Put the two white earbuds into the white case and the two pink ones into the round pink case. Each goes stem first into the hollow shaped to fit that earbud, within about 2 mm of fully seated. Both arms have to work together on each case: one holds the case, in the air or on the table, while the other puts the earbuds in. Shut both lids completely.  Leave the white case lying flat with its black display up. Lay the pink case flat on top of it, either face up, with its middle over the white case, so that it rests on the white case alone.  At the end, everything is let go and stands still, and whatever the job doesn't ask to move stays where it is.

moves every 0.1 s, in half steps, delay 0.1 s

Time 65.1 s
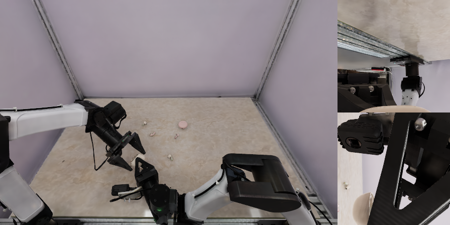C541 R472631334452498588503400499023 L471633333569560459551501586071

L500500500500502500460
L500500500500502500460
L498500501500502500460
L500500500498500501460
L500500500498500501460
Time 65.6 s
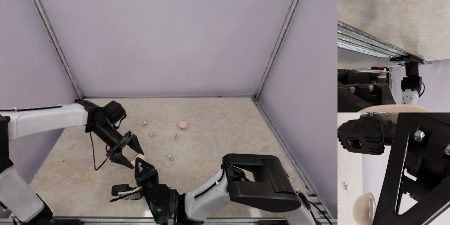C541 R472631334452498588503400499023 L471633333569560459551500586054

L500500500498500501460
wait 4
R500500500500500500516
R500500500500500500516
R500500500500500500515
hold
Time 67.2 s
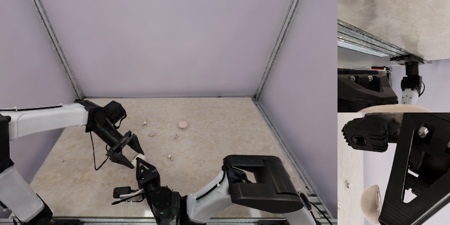C541 R474632331451499587502400499037 L471632333569559459551501586054

R538488479485490529500 L500496523531510493490
R536486510479488541500 L501496531543514490490
R532488526472482547500 L503494541556516490490
R526490534469478551500 L504494549564518490490
R522490535465474552500 L505492555570518490490
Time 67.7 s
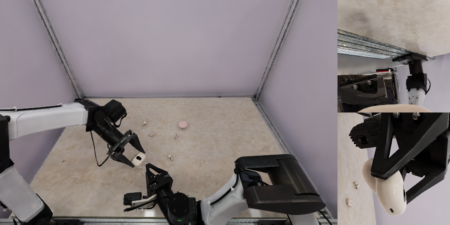C541 R482631328446498584516402508037 L472632335569561461557487581054

R517488531463472552500 L505488561572518490490
R514490527460470551500 L506484565574518489490
R514492527460468551500 L509480568576518489490
R515494529460468549500 L511478570578518490490
R513496532457468547500 L514476571578516490490
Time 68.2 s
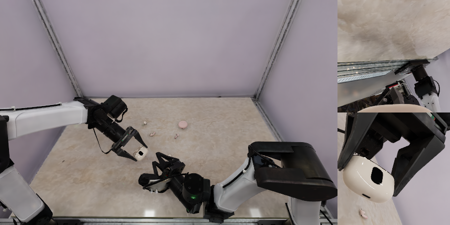C541 R489629338436499577541415533037 L473633343569567474564458564054

R511494532457468546500 L517474574579516492490
R511492532455468546500 L522470577581516492490
R511494532454468544500 L526468578581518492490
R511498530452468543500 L530470575581518492490
R509498531451468541500 L533470574581518494490
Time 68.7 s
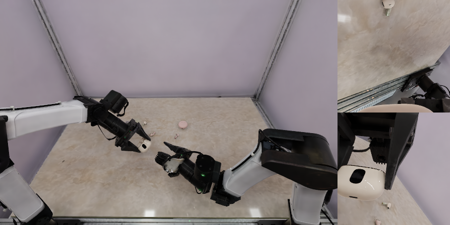C541 R494629348428499570553435554037 L476632351571570488567439542054

R509498531451468539500 L536474575581516494490
R509498531450468535500 L540474574579516494490
R509502531447468534500 L542474575579516494490
R502508514458474522500 L533480563563510497490
R497510511460474520500 L532480562560508498490
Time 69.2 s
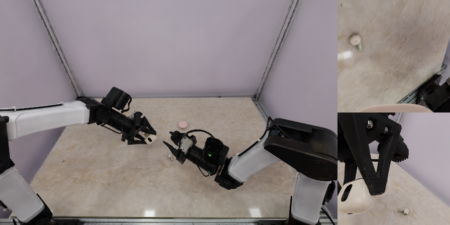C541 R499627359420498560558467575037 L482630359573568504568427507054

R497510511463476517500 L529476558557506496490
R496506516465478516500 L531474558557506496490
R497502518472484512500 L524476549549502496490
R494498514476486511500 L524476547545500496490
R491498511478486510500 L521476544541500497490
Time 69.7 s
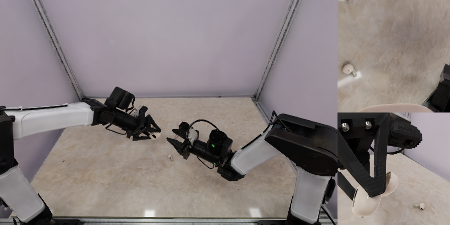C541 R501628361416500554553484583037 L485630363574566511567427490054

R493498510478486510500 L520480542541500497490
R494496516478488510500 L520482542539500497490
R497498520478488510500 L520480542539500497490
R494500516479488508500 L520480540538498495490
R493502510485490506500 L517480537532498497490
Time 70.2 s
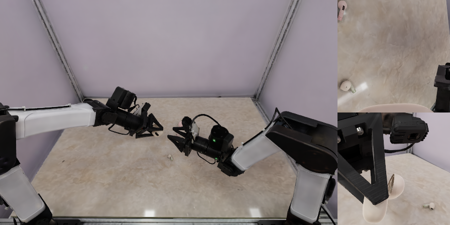C541 R502627364413500549549497587037 L488629366575564517566428478054

R489506505488492503500 L514480534528496496490
R488506501492494500500 L508484529522494498490
R488508503494496500500 L506484527520494498490
R489508505494498500500 L506482527520494496490
R490506507 L507482525520494496490
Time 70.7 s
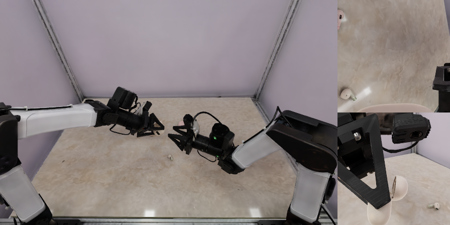C541 R502627364412500547547501588037 L489629367575563519566429475054

R491508507 L507484523518494497490
R495514504 L505488517514496498490
R498518501 L501492510508498498490
R498518501 L499496504
R500512500
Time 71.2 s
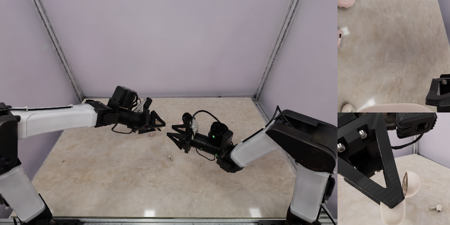C541 R501627365411500546546503589037 L490627370576560525565430470054

R500504500 L497502497
L497504497
L497504497
L497504497
L497504497
L497504497
L497504497
hold
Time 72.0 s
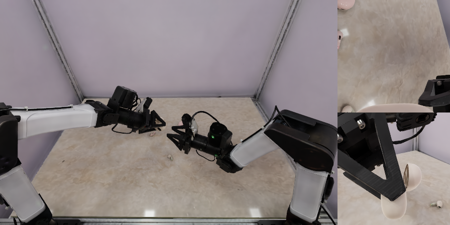C541 R501628365411501546546503589037 L490627370576560526565430470054

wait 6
R490498507502500499500
R477498513
R466498520504498499500
R464504519
R468510511
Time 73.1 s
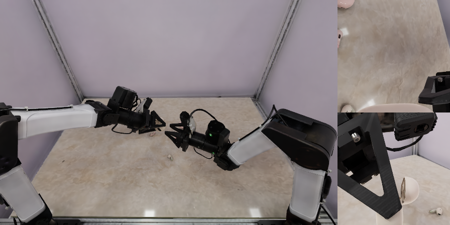C541 R498626367411499546546502589037 L490627370576560525565430470054

R478512502
R479512500
R477510500
R474510503
R472510504
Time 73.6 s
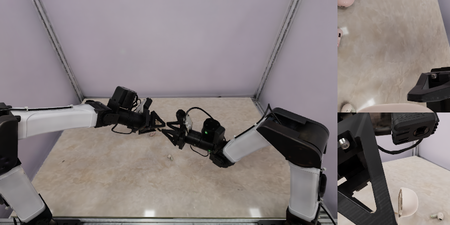C541 R495626369411499546546502589037 L490627370576560525565430470054

R476510503
R481512499
R487512498
R489512497
R491510496
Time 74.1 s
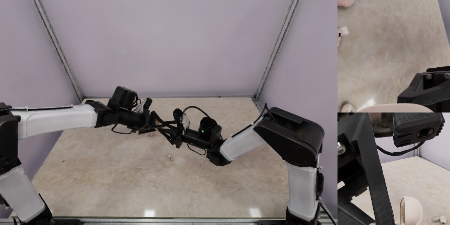C541 R493626370411499545545502589037 L490627370576560525565430470054

R491510496
R491510496
R491508496
R496506499
hold
hold
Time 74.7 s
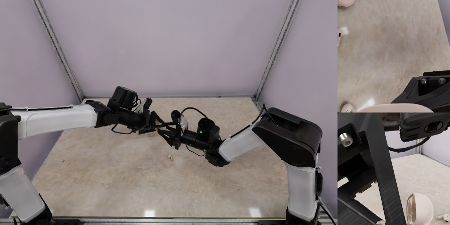C541 R491628370411501545545502589037 L490627370576560525565430470054

hold
hold
R501498502502500499463
R501498502502500499463
R500498500502498499478
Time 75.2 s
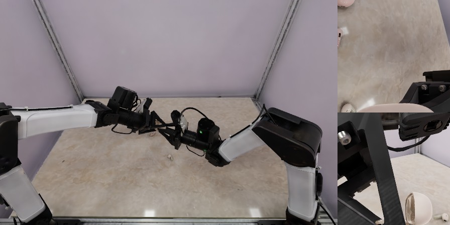C541 R491628370411501545545501589023 L490627370576560525565430470054

R501498502502500499479
R500498500502500499479
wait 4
L500498500500500500514
L500498500500500500514
L500498500500500500513
hold
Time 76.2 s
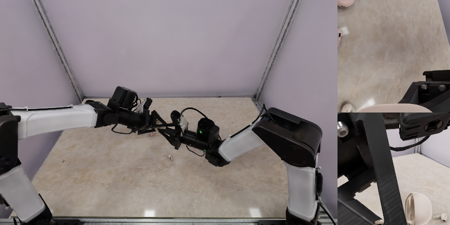C541 R491628370411502545545500589023 L490627370576560525565430470066

hold
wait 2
R502494499497500505490 L476484496501500502500
R504490501 L452468491501498504500
R514472498503504512490 L426464502501498512500
R524454497507506517490 L411472517502498520500
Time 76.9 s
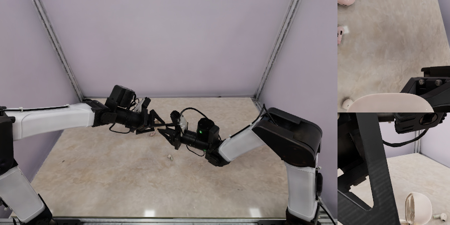C541 R491628370411502545545500589023 L487624369575561525566430471066

R528442496510508520490 L415492524499500527500
R533420493511510524490 L429512541498502536500
R535396490515512529490 L437522549499506542500
R535382490518514532490 L442534558500506544500
R524376489519512536490 L453564569501506548461
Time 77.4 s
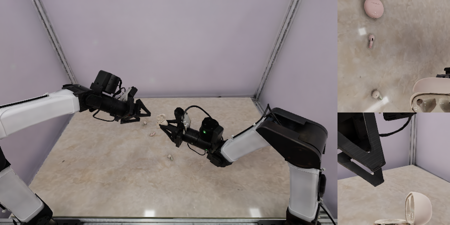C541 R494617370414489549550499587023 L472617377566569529575441471066

R513382486518512534490 L464584571502506551461
R501386483516510533490 L478586577506508550474
R491376484516508535490 L488588580510510549500
R488362487517508539490 L492586581513510546500
R490358486517508539490 L496590580515510546500
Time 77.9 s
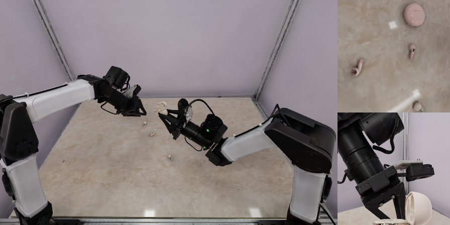C541 R493604369418475552554500584023 L470627389551581529585458467028

R497388488513506532490 L495574562513508538500
R496396487513506530490 L490576561511506538500
R494396487513506530490 L490578561511508540500
R489388484513508532490 L492582567511508540500
R491406484512506528490 L492582552508508537500
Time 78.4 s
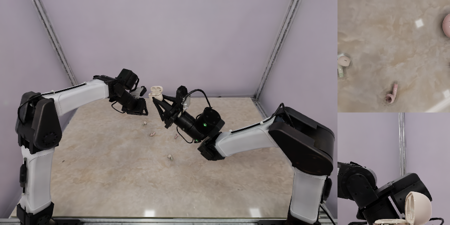C541 R489586368426457552557502582023 L469637401537587534590477462028

R496428487508506523490 L482580538502508537500
R498452492507506517490 L475566528499508534500
R496462495506506513490 L473554529500508529500
R494468493506504513490 L471554523497506528500
R492478494505504509490 L470556519497504526500
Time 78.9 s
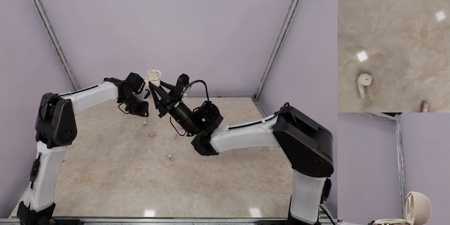C541 R488571366434444550558505581023 L467646408526590535590490458028

R493484496504504507490 L473552516496504524500
R493488496505504505490 L475550515496504522500
R495488495505504505490 L475546515495504520500
R494488493505504505490 L474546518497502518500
R492490494503502503490 L471548516495502518500
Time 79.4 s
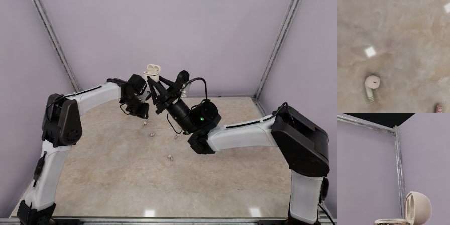C541 R487567366438439549559506581023 L466649409521592533589496456028

R492494494 L473544514497500518500
R493498496 L479540512496500516500
R493504498 L481536507498500513500
R493506498 L483532507498502513500
R493506498 L485532506497502511500
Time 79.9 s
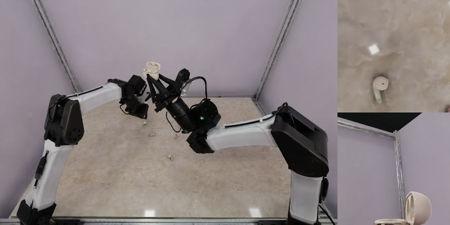C541 R487565365439437549559506581023 L464651410518593533589498455028

R493506498 L485532506497502511500
R493506498 L487530506496500509500
R493506498 L488522503498500507500
R496506499 L492508502
L499496502
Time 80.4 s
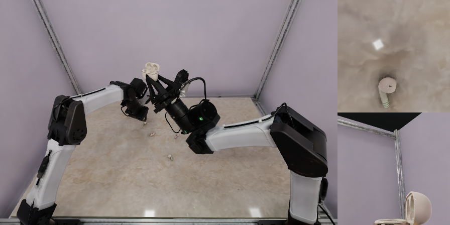C541 R486566365439438549559506580023 L462656411514594531589502455028

L501494502
L502494501
L502494501
L502494501
L502494501
L502494501
L502494501
L502494501
L502494501
L502494501
L501494502
L501494502
L500496500
L500496500
L500496500
L500496500
L505516511
L509532518500504500500
L512538520
L513552523
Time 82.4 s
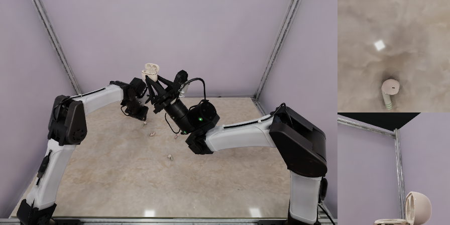C541 R486566365439438549559505580023 L463655413514593533589502454028

L509566516497504503500
L508568514495506504500
L508562512497506503500
L508552512
L505548509
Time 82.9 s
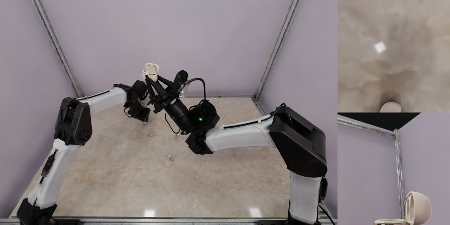C541 R486566365439438549559505580023 L464661415514594533588503453028

L505546509
L504550505
L503554503
L502548501
L500546500
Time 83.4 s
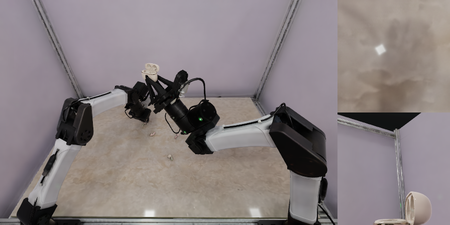C541 R486566365439438549559505580023 L465663416515593534588503453028

L499544496494502502500
L499544496494502502500
L498544494492502502500
L498546492492502502500
L497542490492502502500
